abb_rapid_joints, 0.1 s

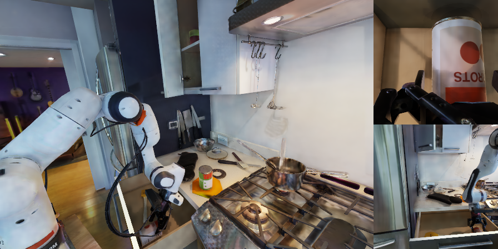R joints -6 49 1 -121 11 139 4, 374 -8 -130, -50 18 -85, 34 94 0, 88. Camera 20 -579 555, 75 62 -23, 62 -78 -8
MoveAbsJ [-6.2,48.6,1.3,-121.2,10.7,139.1,3.5], vmax, fine, tool0;
g_MoveTo 88.0;

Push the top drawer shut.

MoveAbsJ [-6.0,40.5,0.9,-125.4,10.3,136.2,4.2], vmax, fine, tool0;
g_MoveTo 87.7;
